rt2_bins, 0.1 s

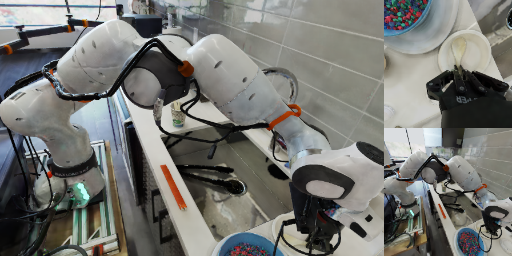R 592 -434 195, -1 1 -100, 57 82 0, 11. Camera 125 -607 806, 33 75 -57, 93 -37 5

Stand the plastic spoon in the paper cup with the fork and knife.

0 128 128 127 128 129 128 255
